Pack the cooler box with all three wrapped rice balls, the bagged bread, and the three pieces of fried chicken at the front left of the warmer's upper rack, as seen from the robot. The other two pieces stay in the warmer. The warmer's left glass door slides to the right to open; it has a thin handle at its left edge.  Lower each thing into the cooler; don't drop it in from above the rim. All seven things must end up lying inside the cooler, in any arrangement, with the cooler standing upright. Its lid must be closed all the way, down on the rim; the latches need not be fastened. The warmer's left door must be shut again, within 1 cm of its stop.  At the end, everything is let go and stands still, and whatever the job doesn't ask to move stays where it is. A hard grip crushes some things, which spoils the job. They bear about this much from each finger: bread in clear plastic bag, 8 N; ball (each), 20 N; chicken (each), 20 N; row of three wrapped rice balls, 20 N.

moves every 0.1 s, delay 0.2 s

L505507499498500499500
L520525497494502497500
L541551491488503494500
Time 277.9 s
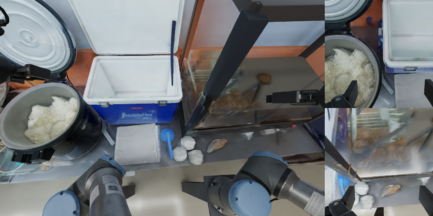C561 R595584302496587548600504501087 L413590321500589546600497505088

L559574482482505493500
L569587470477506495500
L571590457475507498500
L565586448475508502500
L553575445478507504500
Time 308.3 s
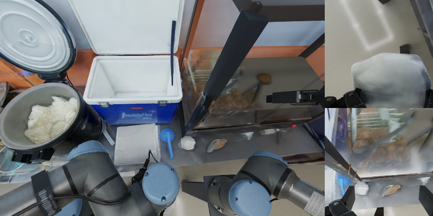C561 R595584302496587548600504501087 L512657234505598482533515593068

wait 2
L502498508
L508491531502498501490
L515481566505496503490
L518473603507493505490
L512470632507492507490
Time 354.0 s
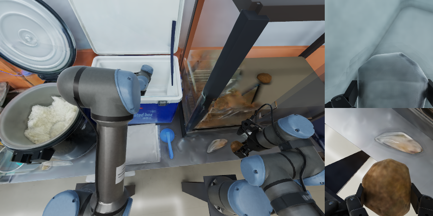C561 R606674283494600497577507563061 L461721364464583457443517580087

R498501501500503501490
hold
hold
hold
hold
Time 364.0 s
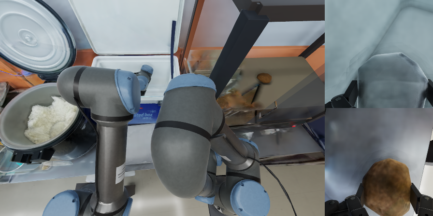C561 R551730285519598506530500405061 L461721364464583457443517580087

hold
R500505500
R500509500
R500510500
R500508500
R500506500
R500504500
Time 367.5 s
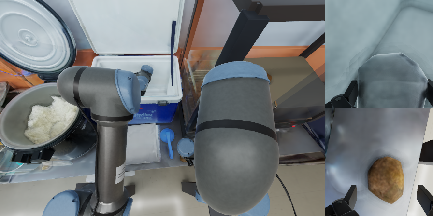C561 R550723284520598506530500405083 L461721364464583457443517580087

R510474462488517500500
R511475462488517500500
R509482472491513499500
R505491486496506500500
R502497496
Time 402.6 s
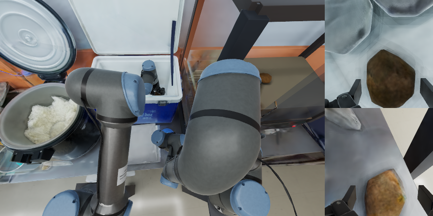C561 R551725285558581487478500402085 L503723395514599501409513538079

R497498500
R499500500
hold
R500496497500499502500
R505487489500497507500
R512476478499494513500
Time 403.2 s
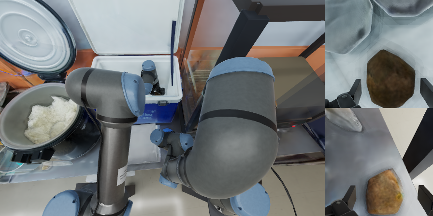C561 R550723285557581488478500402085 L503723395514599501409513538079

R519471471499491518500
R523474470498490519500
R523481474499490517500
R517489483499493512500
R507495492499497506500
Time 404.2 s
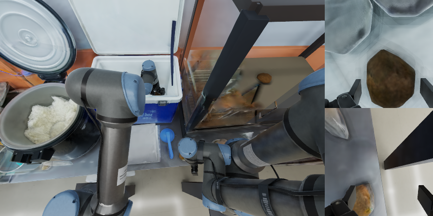C561 R560711272533594492494494400085 L503723395514599501409513538079

R499496505501505503500
R498492511503511506500
R499487519504517509500
R500482525506523512500
R506477532507527514500
R511472537509531515500
R518467541511533516500
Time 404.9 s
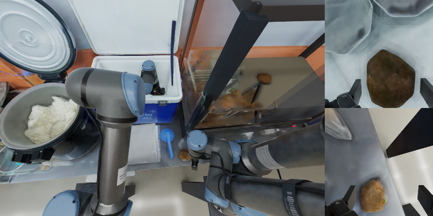C561 R560705280516598492468498405085 L503723395514599501409513538079

R526463542513536516500
R536459541514537516500
R545457538515537515500
R552455533516537514500
R555456525517535512500
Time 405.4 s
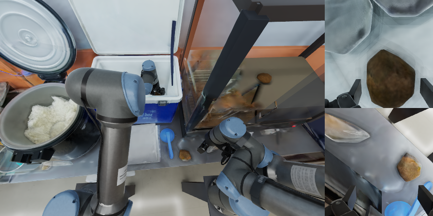C561 R574688298492599511423501436085 L503723395514599501409513538079

R557457517517533510500
R555460510516530508500
R551465503513527507500
R543471499511522505500
R533477498509516503500
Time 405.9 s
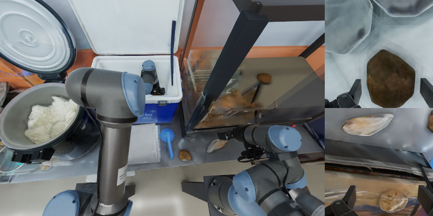C561 R598670305490591540402497481085 L503723395514599501409513538079

R520486498506510502500
R509494499503505501500
R502499499
hold
hold
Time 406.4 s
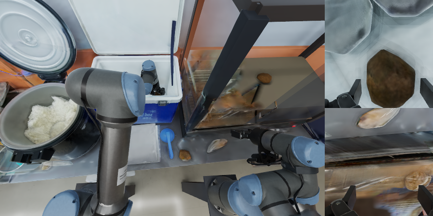C561 R607664304494587549400495496085 L503723395514599501409513538079

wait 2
R499497504500499499500
R494490515501498499500
R487481532503495499500
R479474548506493499500
R471471561507491498500
R462471569508490498500
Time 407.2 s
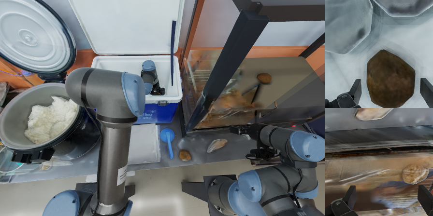C561 R603658313493585552400497492085 L503723395514599501409513538079

R456476574508490498500
R452483573509490499500
R452490568508490499500
R455495558507491499500
R463498545505493499500
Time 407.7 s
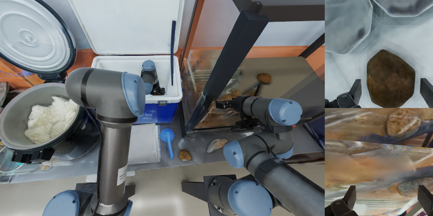C561 R585649345486578561403501476085 L503723395514599501409513538079

R475500529503496500500
R488500513
R496500504
hold
hold
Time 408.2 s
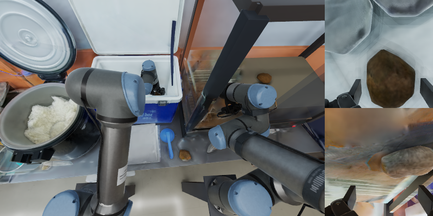C561 R575649357483576563405503470085 L503723395514599501409513538079

hold
R498504502501500500483
R496510504501500500483
R496514507500500500485
R497514509
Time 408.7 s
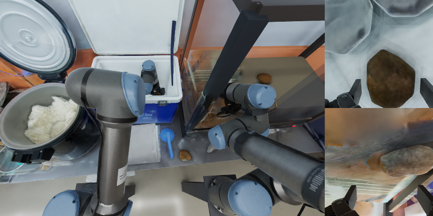C561 R574650358483575564405503470068 L503723395514599501409513538079

R498508506
R498508506
R498508507
R498511509
R498509508
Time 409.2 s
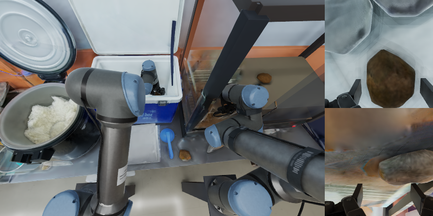C561 R573654361482575564405503470068 L503723395514599501409513538079

R498507505
R499505504
R504503499
R509502495
R514501492
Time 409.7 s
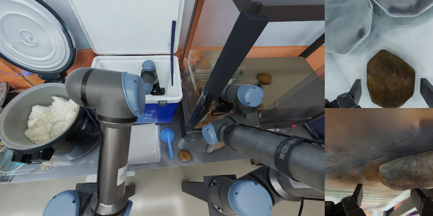C561 R572657364482575564405503470068 L503723395514599501409513538079

R515502491
R515502491
R514501491
R514501491
R514501492
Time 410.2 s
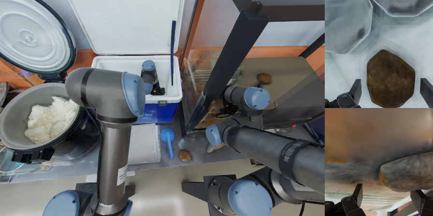C561 R578657360482575564405503470068 L503723395514599501409513538079

R513501492
R513500492
R513500491
R514500491
R509501494
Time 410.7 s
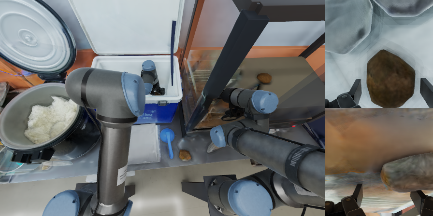C561 R584657357483575564405503470068 L503723395514599501409513538079

R503499496
R498497498
R500492494
R502489492
R503489491
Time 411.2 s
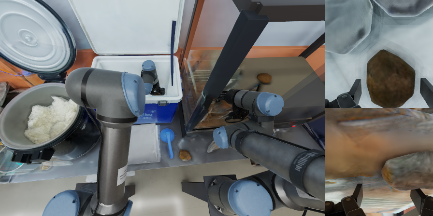C561 R586656355482575563405503470068 L503723395514599501409513538079

R502490491
R503490490
R503488490
R503489490
R503488489
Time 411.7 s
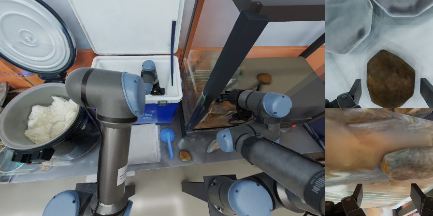C561 R587651351483575563405503470068 L503723395514599501409513538079

R502492492
R501496496
hold
hold
hold
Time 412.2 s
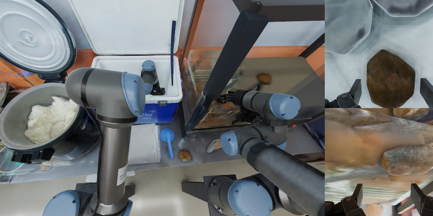C561 R588648348483575563405503470068 L503723395514599501409513538079

R502499495498502503500
R508495483494509511500
R514489467488517522500
R516482454484523530500
R513479448482525533500
R508478452485523529500
R504484466489517520500
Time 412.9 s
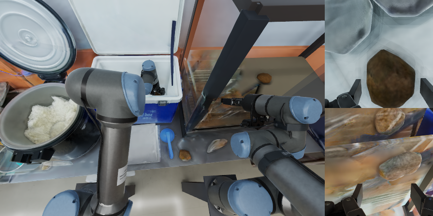C561 R593643333472579555405468497068 L503723395514599501409513538079

R501491484495508510500
R500497496499502503500
R500498501
hold
hold
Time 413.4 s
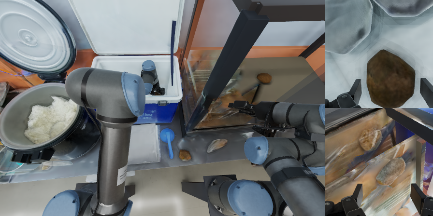C561 R594639324465578552413452514068 L503723395514599501409513538079

hold
R500500502498501500500
R498502505493502503500
R495504510486504506500
R492507514479507509500
R491509517474509510500
R489510518469512511500
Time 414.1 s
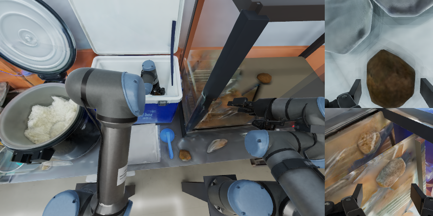C561 R592641327462582542417450524068 L503723395514599501409513538079

R488511519465513511500
R488511520462515510500
R488511520462515510500
R489510519463516508500
R489509517464516507500
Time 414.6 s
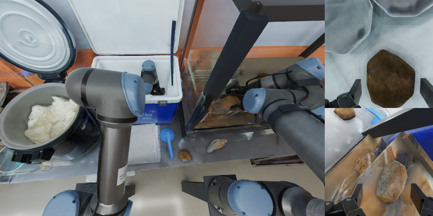C561 R587646336453588504435462565068 L503723395514599501409513538079

R491507515467514504500
R492506513472512503500
R494504510479509502500
R496503507487506501500
R499501503494503501500
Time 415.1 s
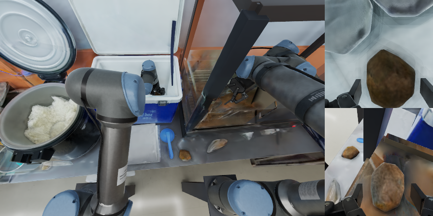C561 R583649342444579474453495588068 L503723395514599501409513538079

hold
hold
hold
hold
L499494500500501501500
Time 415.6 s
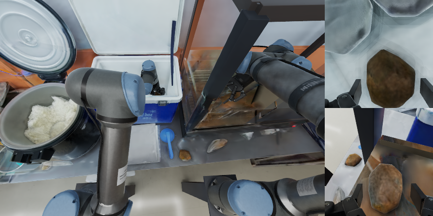C561 R583649343442577472455499589068 L503723395514599500409513538079

L497476499500504501500
L493449497501508502500
L490421493502512502500
L485402485502515503500
L483387476502517503500
L480379465502519503500
L477377453502520503500
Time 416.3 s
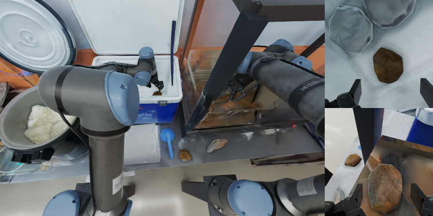C561 R583649343442577472455499589068 L498689390511599500417509555079

L476381442501521503500
L476389434501520503500
L477401430501519503500
L478417431501517503500
L482434438501515503500
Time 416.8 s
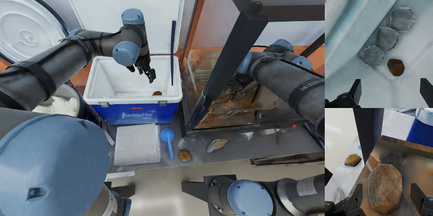C561 R583649343442577472455499589068 L488637365506600499438504578079

L486453450500511502500
L491471468500507501500
L496488485
L499497496
hold
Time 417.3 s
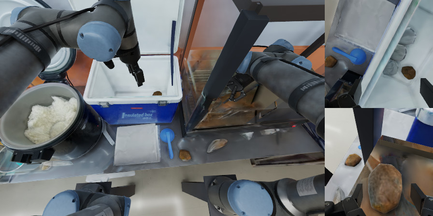C561 R583649343442577472455499589068 L482617345503600499451502587079

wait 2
L508509494499501500500
L531533475496505501500
L559565445492511503500
L578594410488516505500
L553568432491511504500
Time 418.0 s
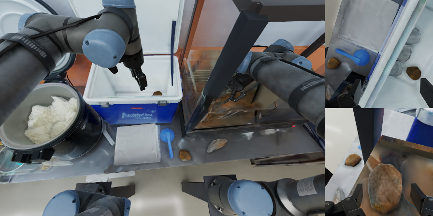C561 R583649343442577472455499589068 L491627337502600495456506589079

L547574413491513505500
L538581391490515507500
L533573399491514506500
L514563401493513507500
L500559400494513508500
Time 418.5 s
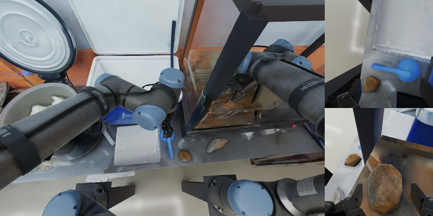C561 R583649343442577472455499589068 L513665292489597479476517596079

L499552409494512507500
L491536435496508506500
L491522459498505504500
L492519464498504503500
L498504492
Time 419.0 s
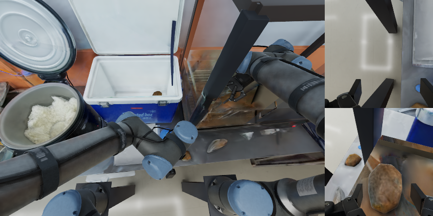C561 R583649343442577472455499589068 L511684258476594476489522597079

hold
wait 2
L504503503
L514510511502501498500
L528521523504502496500
L541532533507503493500
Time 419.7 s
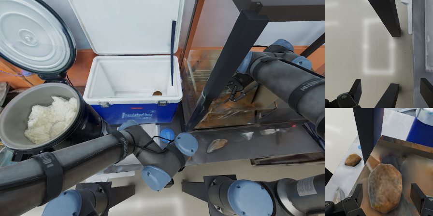C561 R583649343442577472455499589068 L512686257476594476490522597079

L549542540508504492500
L554550542509504491500
L555555541509504491500
L553557537509504490500
L547556531509504491500
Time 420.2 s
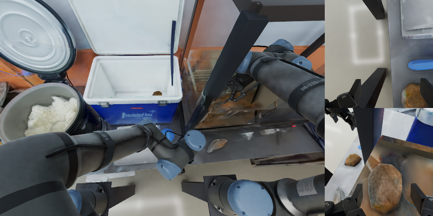C561 R583649343442577472455499589068 L534704274488599489497511599079

L539550524507504492500
L529540517506503494500
L518526510503502496500
L508512504
L502504501
